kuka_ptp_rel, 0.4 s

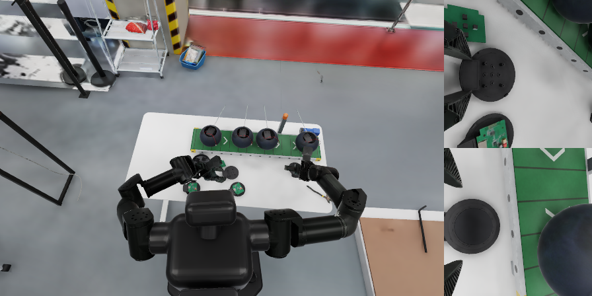R joints -39 -78 62 -90 -104 31 -25, 451 -493 34, 44 -9 -89, -20 -98 0, 94. L joints -47 30 -73 -96 38 43 -14, 433 -67 16, 21 -62 -75, -95 -32 0, 43. Camera -147 -27 1395, 48 -2 -88, -2 -100 1

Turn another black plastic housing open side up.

R: PTP_REL {A1 0.08, A2 -0.05, A3 -0.07, A4 -0.14, A5 0.00, A6 -0.09, A7 0.01}
R: GRIP(95.6)
L: PTP_REL {A1 0.28, A2 0.17, A3 0.01, A4 -0.38, A5 -0.07, A6 -0.02, A7 0.58}
L: GRIP(32.0)
